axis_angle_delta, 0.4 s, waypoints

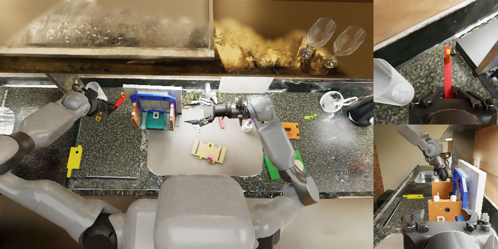R 455 -12 217, 1 97 -26, 100 -1 1, 76. L 542 333 75, 40 -28 -87, -55 -84 1, 16. Camera 50 -5 1217, 33 -1 -94, 1 -100 1

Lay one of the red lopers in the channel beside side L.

right position: 0.0 0.0 0.0; rotation: -0.39 0.92 -0.03 0.1; gripper: 7.6
left position: -2.2 -0.7 1.4; rotation: -0.25 -0.39 0.89 9.7; gripper: 0.0
